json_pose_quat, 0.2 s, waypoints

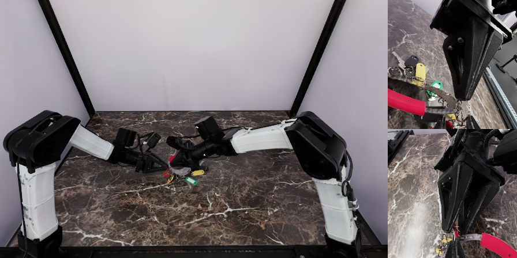R 287 74 95, -7 86 -50, 100 5 -7, 2. L 288 111 75, -23 -96 -15, -78 9 62, 19. Camera -171 2 656, 76 0 -65, -1 -100 0
{"right": {"position": [0.287, 0.074, 0.095], "rotation": [0.382, -0.609, -0.615, -0.324], "gripper": 0.002}, "left": {"position": [0.288, 0.111, 0.075], "rotation": [0.615, 0.641, -0.407, 0.213], "gripper": 0.019}}

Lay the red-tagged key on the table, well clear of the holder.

{"right": {"position": [0.289, 0.072, 0.094], "rotation": [0.379, -0.611, -0.614, -0.327], "gripper": 0.000}, "left": {"position": [0.293, 0.110, 0.077], "rotation": [0.582, 0.646, -0.427, 0.250], "gripper": 0.018}}
